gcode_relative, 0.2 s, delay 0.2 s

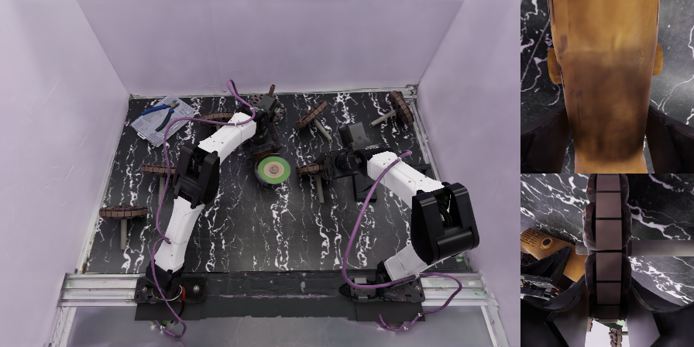R 347 -142 97, 44 25 -86, -86 -15 -48, 29. L 442 36 34, 31 -1 -95, 31 -94 11, 65. Camera -175 19 951, 51 3 -86, 0 -100 -3

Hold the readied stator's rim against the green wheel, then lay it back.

T1 G91 G1 X3.2 Y-4.7 Z5.2 A-1.2 B1.5 C-0.3 S0.0
T2 G91 G1 X0.0 Y0.0 Z0.0 A0.0 B0.0 C0.0 S23.6
